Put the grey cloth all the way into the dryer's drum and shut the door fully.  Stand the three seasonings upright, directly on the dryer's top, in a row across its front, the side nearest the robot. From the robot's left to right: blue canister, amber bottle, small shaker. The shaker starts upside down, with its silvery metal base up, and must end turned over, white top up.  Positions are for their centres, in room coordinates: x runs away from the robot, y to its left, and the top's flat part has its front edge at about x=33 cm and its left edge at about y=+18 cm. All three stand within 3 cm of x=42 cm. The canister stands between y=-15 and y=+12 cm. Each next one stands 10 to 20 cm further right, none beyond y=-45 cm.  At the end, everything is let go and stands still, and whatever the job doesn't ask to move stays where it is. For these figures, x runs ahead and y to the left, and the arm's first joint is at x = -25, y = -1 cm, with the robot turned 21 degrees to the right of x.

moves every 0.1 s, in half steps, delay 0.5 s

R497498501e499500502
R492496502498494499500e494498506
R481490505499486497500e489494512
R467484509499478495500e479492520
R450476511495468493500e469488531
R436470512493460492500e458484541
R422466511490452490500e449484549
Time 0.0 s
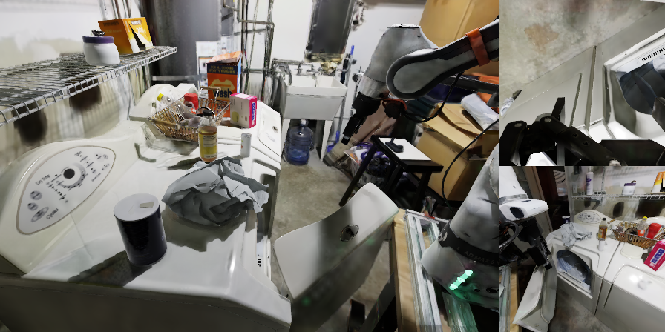C531 R591586435493598519439511422084e668480339

R408464507490444490500e439482555
R396464505488438489500e431484560
R384464498487432490500e422486564
R371466491485426489500e415488564
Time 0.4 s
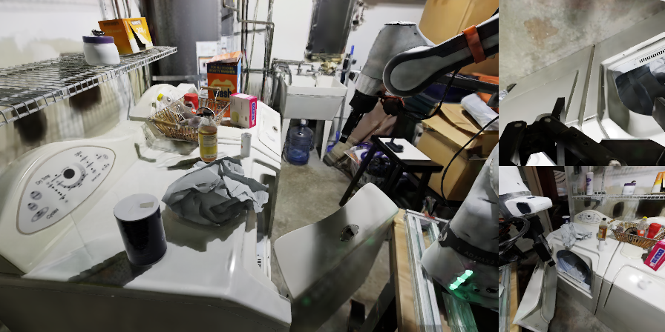C531 R586583436493598519450513415084e665479341

R362468483484422491500e408492565
R354470474485418494500e402496564
R346472463484416496500e399502560
R345474453483412497500e398506557
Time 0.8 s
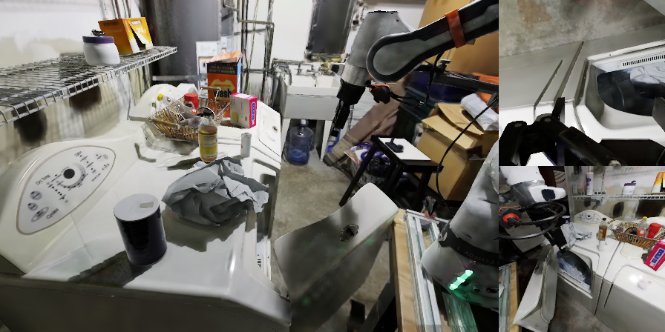C531 R573578436492599513477511403084e658477347

R344476443481412501500e396512553
R344478434482412503500e396516549
R348480427481412505500e398520545
R356482422482414508500e403524541
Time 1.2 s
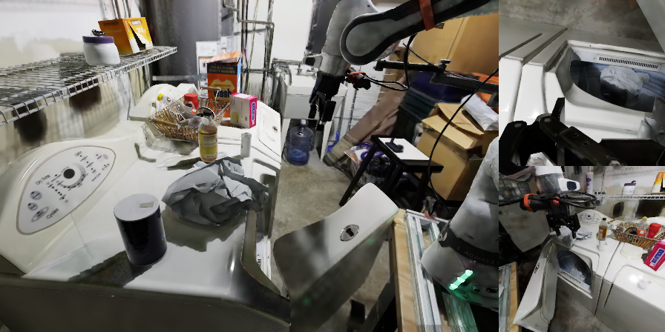C531 R556574433491599505511506401084e649476354

R365484418481418510500e406526536
R375484417481424510500e411528530
R387486419482428511500e417530524
R400486425484436512500e426528520
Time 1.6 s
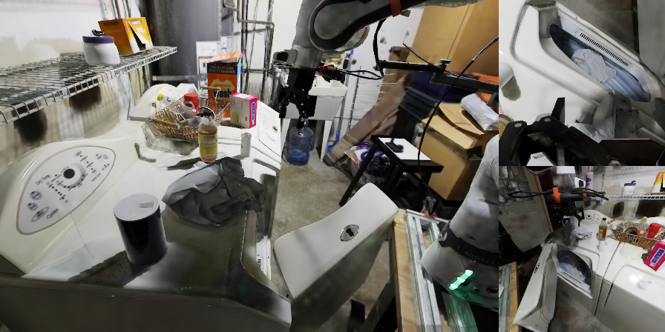C531 R534571423491599494553500415084e636477360

R416488434484444512500e436528516
R431488444487452511500e445524515
R447488456489462507500e456520512
R462490469492474507500e467516509
